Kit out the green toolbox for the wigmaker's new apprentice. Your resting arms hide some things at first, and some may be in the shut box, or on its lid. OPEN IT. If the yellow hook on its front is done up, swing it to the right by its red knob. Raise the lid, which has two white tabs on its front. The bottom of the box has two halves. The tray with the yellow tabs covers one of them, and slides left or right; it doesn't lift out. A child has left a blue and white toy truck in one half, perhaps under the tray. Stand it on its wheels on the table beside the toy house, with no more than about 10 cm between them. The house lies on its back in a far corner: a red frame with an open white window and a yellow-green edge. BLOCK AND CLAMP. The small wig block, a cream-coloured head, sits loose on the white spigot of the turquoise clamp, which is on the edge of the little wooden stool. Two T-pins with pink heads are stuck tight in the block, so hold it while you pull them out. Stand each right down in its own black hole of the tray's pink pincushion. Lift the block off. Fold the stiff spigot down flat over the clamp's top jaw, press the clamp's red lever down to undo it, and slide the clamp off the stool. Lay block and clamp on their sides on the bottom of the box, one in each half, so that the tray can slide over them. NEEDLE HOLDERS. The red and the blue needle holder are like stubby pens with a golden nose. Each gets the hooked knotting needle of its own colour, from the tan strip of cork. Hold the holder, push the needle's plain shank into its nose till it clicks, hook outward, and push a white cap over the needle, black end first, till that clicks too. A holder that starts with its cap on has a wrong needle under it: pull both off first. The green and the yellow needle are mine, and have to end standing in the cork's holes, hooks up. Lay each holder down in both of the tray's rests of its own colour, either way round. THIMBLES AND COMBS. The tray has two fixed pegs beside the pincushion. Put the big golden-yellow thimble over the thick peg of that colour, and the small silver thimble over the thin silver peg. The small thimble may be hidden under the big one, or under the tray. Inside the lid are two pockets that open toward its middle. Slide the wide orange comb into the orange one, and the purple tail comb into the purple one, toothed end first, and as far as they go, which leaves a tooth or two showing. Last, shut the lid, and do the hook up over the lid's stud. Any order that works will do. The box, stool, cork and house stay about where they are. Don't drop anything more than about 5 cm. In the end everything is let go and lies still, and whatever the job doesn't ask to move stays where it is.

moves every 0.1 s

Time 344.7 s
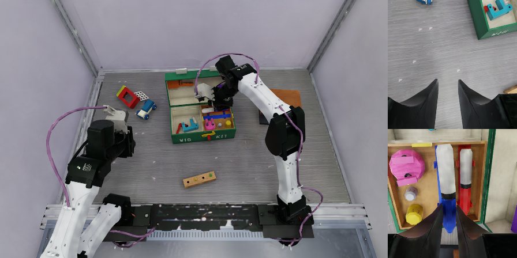C560 R522708394457590509491486599016 L440684341512563576599493490024

R506507499498499497490 L484511496497495507500
R506507499497500497490 L486510496497496506500
R506507499497500497490 L487510496497496506500
R506507499497500497490 L490509497498497505500
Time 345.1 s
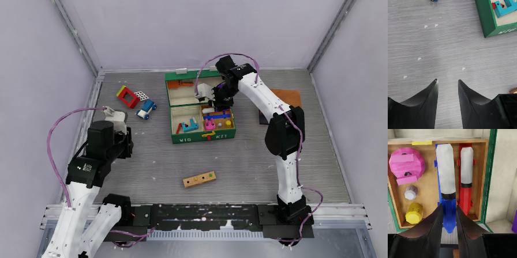C560 R522708394458590508491487599016 L438685340508565576600497493024

R504505499498500497490 L493506497498497504500
R502502499 L496502499
hold
R499498500
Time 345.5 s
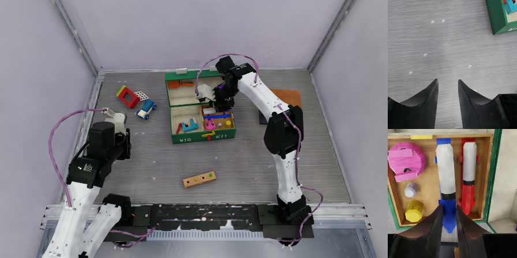C560 R524709394460592506491489599016 L436687340503566575600500496024

L502498501
L502498501
L502498501
L502498501
L502498501
L502498501
L502498501
L502498501
L501498500
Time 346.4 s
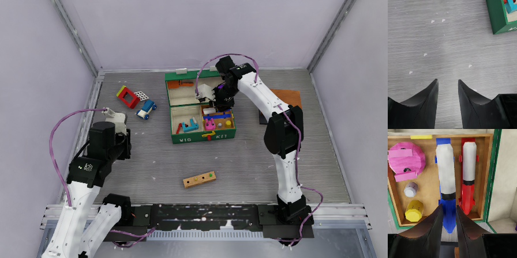C560 R524709394460592506491489599016 L436687340503567575600500495024

L501497500
L500497500
L501497500
R500507499500500503490 L501498500
R501515499500501504490 L500498500
R500518498500501504490 L500497500
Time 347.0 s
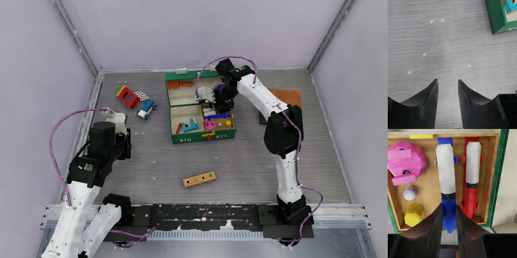C560 R524714393461592504491491599016 L436687340504567575600500495024

R499511499501500505490 L500497500
R495498504504500506490 L500498500
R495495502503500506490
R496492501503500505490
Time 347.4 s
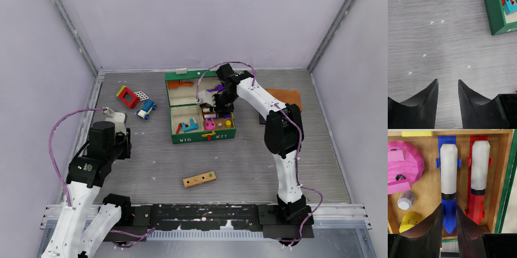C560 R524719393461592505491491599016 L436686340504566575600500495024

R496489500502500505490
R497488499502500504490
R497487499502500504490
R497487499502500504490
R497487499502500504490
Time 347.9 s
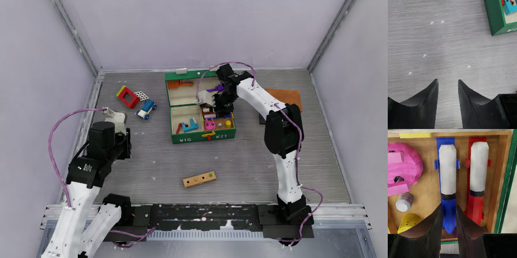C560 R524719393460591505491490599016 L436686340504566575600499495024

R497488498502500504490
R498490499501500503490
R499493499
hold
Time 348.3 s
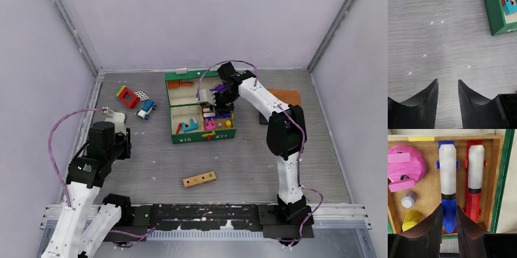C560 R523716393457590507491488599016 L436686340504566575600499495024

hold
R500502500
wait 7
R501503501
R501505501500499498490
R501505501
R501505500
R502506500
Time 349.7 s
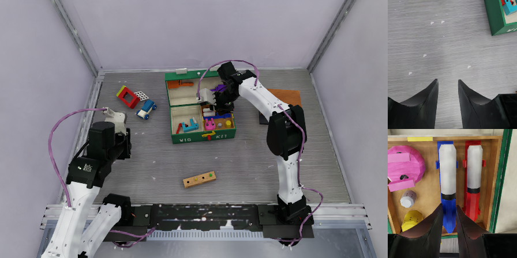C560 R523715393457590507491488599016 L436686340504566575600499495024

R502506500
R502509500
R502512500
R502514500
R502516500
R502516500
R502515500
R502514500
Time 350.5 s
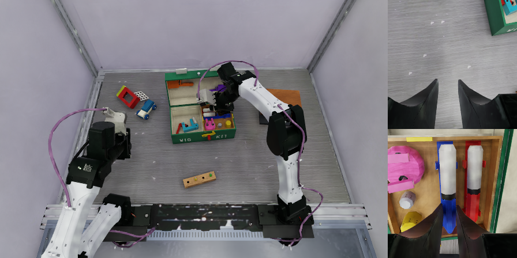C560 R523716393456590507491488599016 L436686340504566575600499495024

R502513500
R502514500
R503513499
R503512499
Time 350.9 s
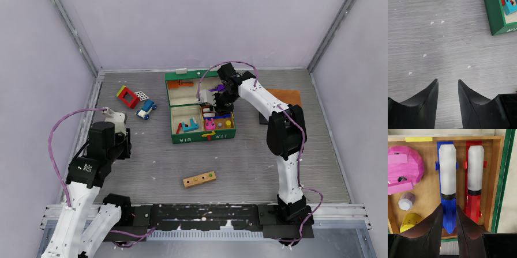C560 R523717393457590507491488599016 L436686340504566575600500495024

R503510500
R502506501
R501502501
hold
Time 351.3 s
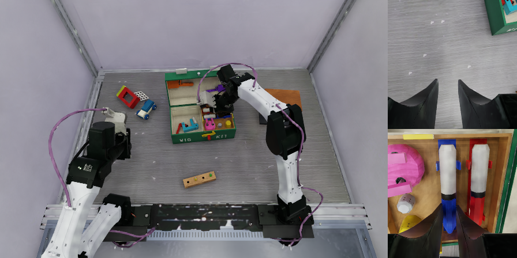C560 R524719393458590506491489599016 L436686340504566575600500495024

hold
R500500501500500500514 L506489525503499500500
R500500501500500500507 L512479550505498501500
R500500501500500500506 L521470574508496501500
L526458590513494500500
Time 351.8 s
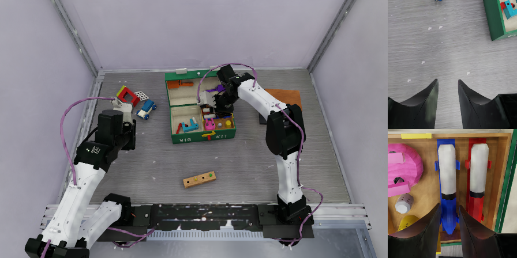C560 R524720393458591507490488599023 L440687351503570571600502494024

R500488499 L530452593518492499500
R500475499 L531450591519490498500
R504459497500503500500 L536449588521490497538
R508448494500505500500 L540453587520489497538
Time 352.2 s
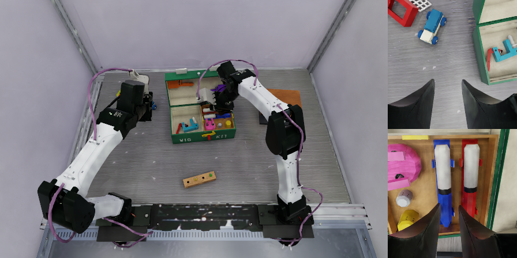C560 R523714395458590508490487599023 L452680376499564577600505497047

R526442479500517500500 L545460583518489496528
R542436466501527500500 L548463580517489496500
R557428455504539502500 L552466576517489495500
R562421453507546505500 L554468572517489495500
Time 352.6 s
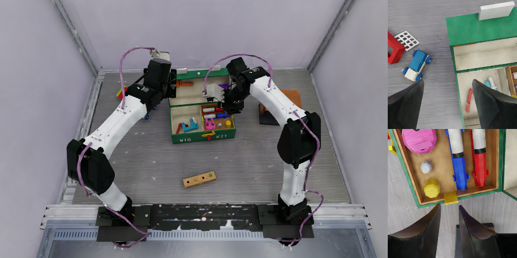C560 R535701385462591516511487599023 L469676399496556582600505502062

R562429452510552509500 L549472560516489495500
R560443452510555511500 L543475550515490495500
R557464450509557514500 L527478534512491495500
R554475450510558517500 L516477524510491495500
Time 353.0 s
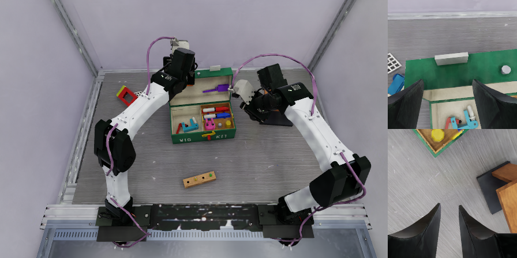C560 R554685367470586542556481580023 L483676412493550586600503506062

R550488451512558521500 L506478515509493496500
R547494452515558523500 L501479510508494496500
R540502458516554524500 L500483506506495497500
R534506463515550524500 L500484506506496497500
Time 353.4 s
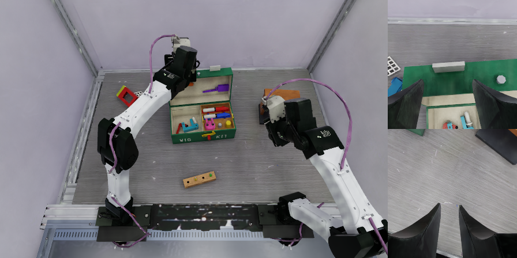C560 R569686348482575563590487541023 L484674414491548587600502509062

R524505478513539520500 L501484506505496497500
R517502489510529516500 L501484506505496497500
R509496500507519511500 L502485505505497497500
R505495505505512507500 L501492503503498498500
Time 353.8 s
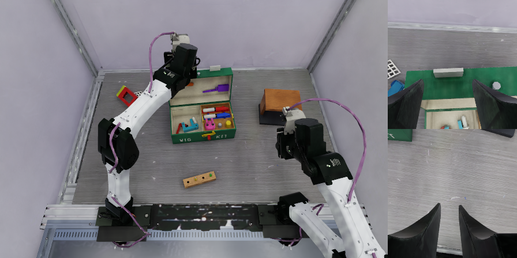C560 R574689341491569572599497516023 L484670415490545589599500512062

R502493506505508505500 L500498502
R501493506505506504500
R501493506505505503500
R501493505505504503500
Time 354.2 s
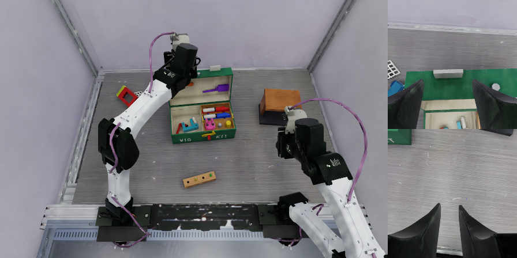C560 R574689342492568573599499512023 L484670416489544589599499512062

R501494505504503502500
R501496503503502501500
R501498502
hold
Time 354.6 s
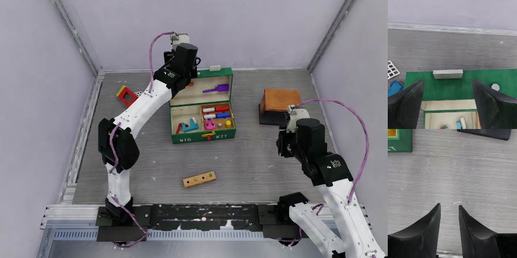C560 R574687343492565576600500510023 L484670416489544589599499512062

hold
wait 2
L500507505
L500514510501500500500
L500518512
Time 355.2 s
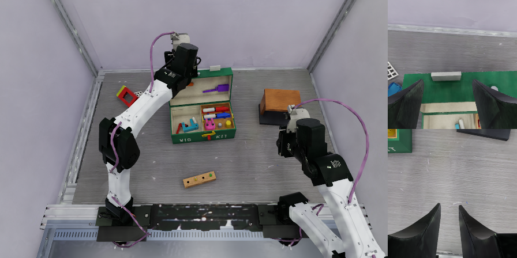C560 R574687343493565576600500510023 L485670417490543590599498512062

L500520511
L497521508
L495522506497500502500
L494521504497500502500
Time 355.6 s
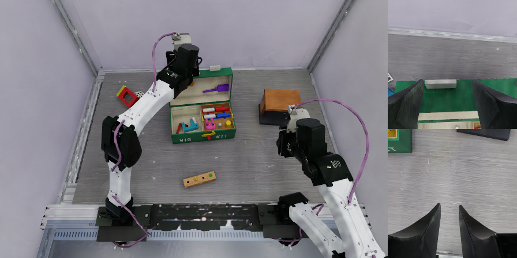C560 R574687343493565576600500510023 L486672420490541591599496513062

L494521503496501502500
L494519501496501502500
L494518500496501502500
L494518500496501503500
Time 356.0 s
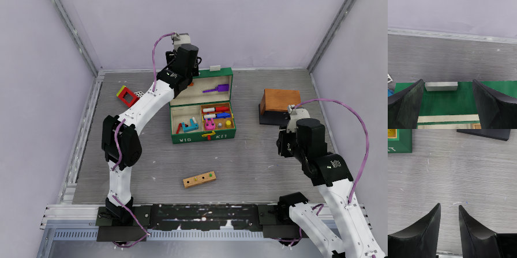C560 R574687343493565576600500510023 L486673421490541591599495513062

L495518499496501503500
L495518499496501503500
L495518499496501503500
L495516499496501502500
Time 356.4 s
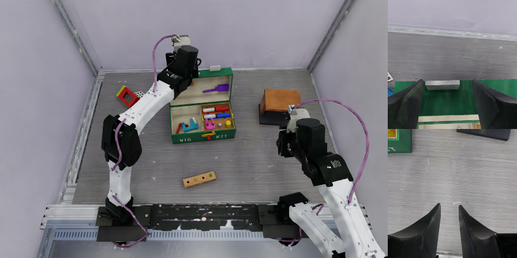C560 R574687343493565576600500510023 L485676420490542590599497513062

L497509499
L499503499
hold
hold
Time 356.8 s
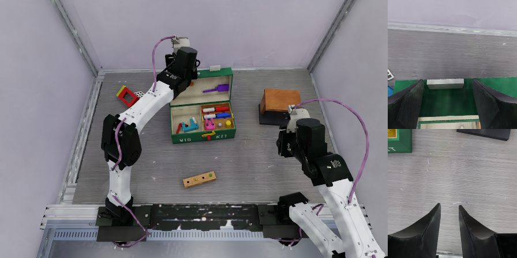C560 R574687343493565576600500510023 L485678420490544589599498512062

L501498499
L500498499
L500498499
L500498499
L500498499
L500498499
L500498499
L500498500500500500494
L500498500500500500494
L500498500500500500487
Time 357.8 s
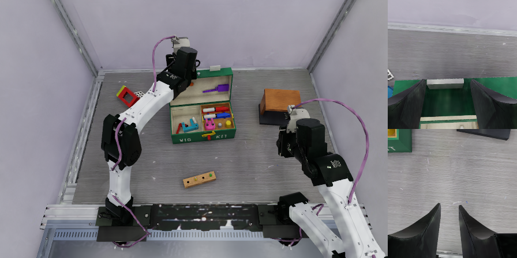C560 R574687343493565575600500510023 L485678420490544589599498512055

L500498499500500500487
L500498500500500500487
L501498500501500500487
L502498500501501500487
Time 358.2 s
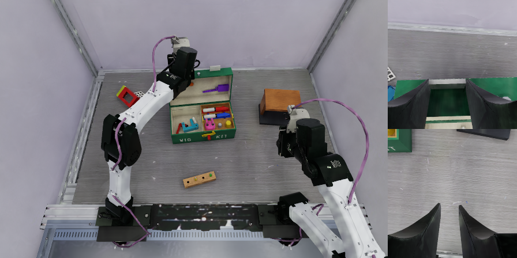C560 R574687343493565575600500510023 L484678420489544589599499513044

L502498500501501499494
L502498500501501499494
L502498500501501499494
L502498500501500500504
L502498500
L501498500
L500498501
hold
L500496494
L500494487500500499500
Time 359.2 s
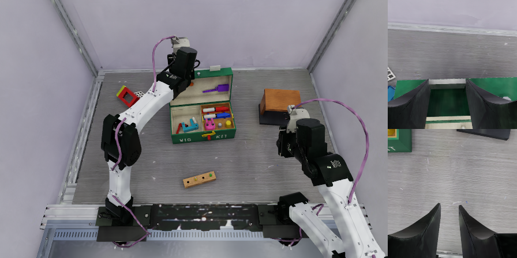C560 R574687343493565575600500510023 L484678420489543589599499513044

L500491477
L501489467
L502489456497500500500
L502490448496500501500
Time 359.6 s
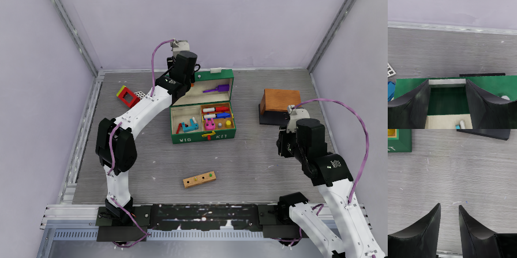C560 R574687343493565575600500510023 L485676414490542590599498512044

L503495443495499501500
L503500439495499500500
L503507437495499500500
L504513437495499500500
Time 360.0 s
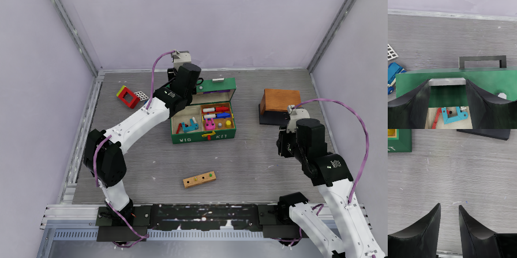C560 R574687343493565575600500510023 L486675398490543590599498512044

L504521438494499500500
L504526441495498500500
L503533445495498500500
L503538449495498500500
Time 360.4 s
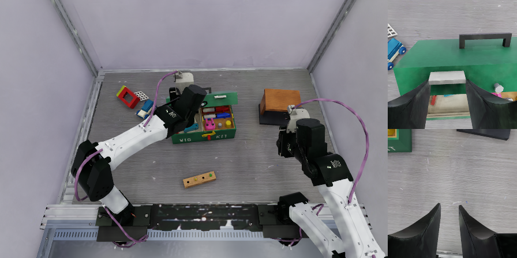C560 R574687343493565575600500510023 L488681381491545589599499511044

L503543456495498499500
L502546461495498499500
L502547468496498499500
L501548473496497500500
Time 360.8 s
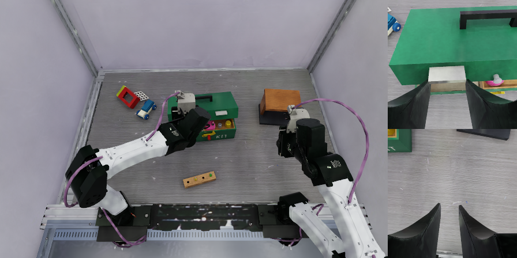C560 R574687343493565575600500510023 L489693369491548587599499510044

L500546480496497500500
L500543486497497499500
L499539491497497500500
L499536494498497500500
